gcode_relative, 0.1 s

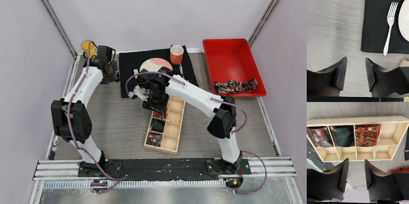R 240 9 156, 5 13 -99, 97 -26 1, 33. L 419 259 154, 54 8 -84, 20 -98 3, 40. Camera -138 39 911, 48 1 -87, -2 -100 -2

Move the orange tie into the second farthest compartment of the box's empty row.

T1 G91 G1 X11.3 Y8.1 Z-5.1 A0.9 B-0.7 C0.0 S49.9
T2 G91 G1 X0.0 Y0.0 Z0.0 A0.0 B0.0 C0.0 S39.9
